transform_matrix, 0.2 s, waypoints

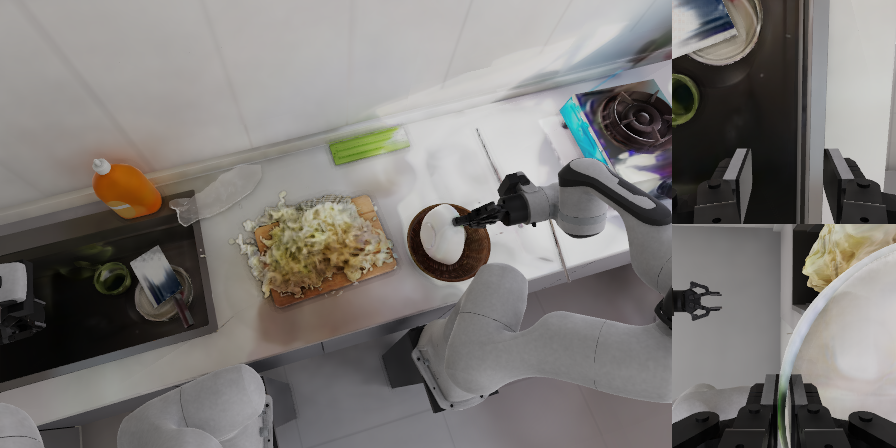R 262 -379 388, 8 99 -10, 0 -10 -99, 6. L 270 560 520, 0 0 -100, -100 0 0, 36. Camera -44 32 1372, 36 -11 -93, -28 -96 0
right matrix: 0.996 0.004 0.084 0.262 -0.083 -0.105 0.991 -0.379 0.012 -0.994 -0.104 0.388; gripper: 0.006
left matrix: -0.001 -1.000 -0.004 0.270 -1.000 0.001 0.004 0.560 -0.004 0.004 -1.000 0.520; gripper: 0.036

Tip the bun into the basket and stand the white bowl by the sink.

right matrix: 0.996 -0.025 0.088 0.262 -0.092 -0.256 0.962 -0.347 -0.001 -0.966 -0.257 0.441; gripper: 0.000
left matrix: -0.001 -1.000 -0.004 0.270 -1.000 0.001 0.003 0.560 -0.003 0.004 -1.000 0.520
